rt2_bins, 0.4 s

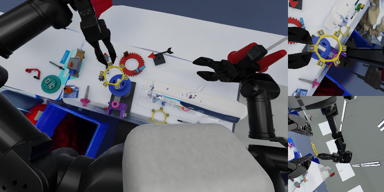R 418 -91 340, -23 94 25, 87 31 -38, 53. L 369 266 303, -42 -27 -87, -55 84 0, 19. Camera 149 58 863, 20 5 -98, 24 -97 0

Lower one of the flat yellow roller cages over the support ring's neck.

0 128 128 128 128 128 128 107 128 129 64 127 128 129 239
